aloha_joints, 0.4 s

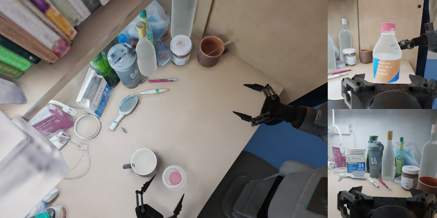R joints -124 79 35 135 9 7 -4, 306 -206 147, 96 16 -23, 16 -99 -1, 103. L joints 53 -22 4 -93 -54 -21 67, 338 146 144, 4 -98 -17, -100 -4 0, 97. Camera 367 127 800, 17 -24 -96, -82 -57 -1
[0.932, -0.387, 0.071, -1.621, -0.942, -0.358, 1.169, 0.94, -2.156, 1.373, 0.603, 2.350, 0.161, 0.128, -0.066, 1.00]

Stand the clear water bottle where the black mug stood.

[0.915, -0.423, 0.087, -1.649, -0.900, -0.327, 1.128, 0.93, -2.156, 1.373, 0.603, 2.350, 0.161, 0.128, -0.066, 1.00]
